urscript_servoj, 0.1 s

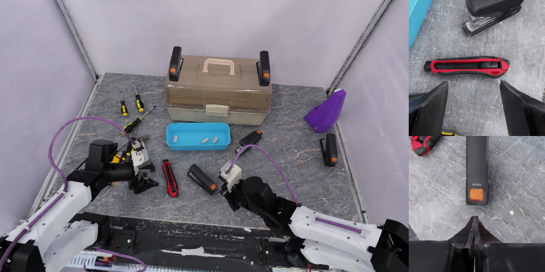R joints 55 59 14 14 2 1, 170 -68 74, 51 69 -51, 80 -60 0, 0. L joints -5 51 20 -16 52 40, 200 165 103, 35 -82 -45, -92 -39 0, 60. Camera -127 -19 854, 55 3 -83, 7 -100 1
servoj([0.9523, 1.0255, 0.2467, 0.2444, 0.0304, 0.0117]) # right
rq_move(255) # right
servoj([-0.0935, 0.8863, 0.3573, -0.2839, 0.9001, 0.7000]) # left
rq_move(84) # left

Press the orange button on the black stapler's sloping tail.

servoj([0.9552, 1.0177, 0.2735, 0.2730, 0.0564, 0.0222]) # right
servoj([-0.0751, 0.8741, 0.3452, -0.2512, 0.9204, 0.6729]) # left
rq_move(83) # left
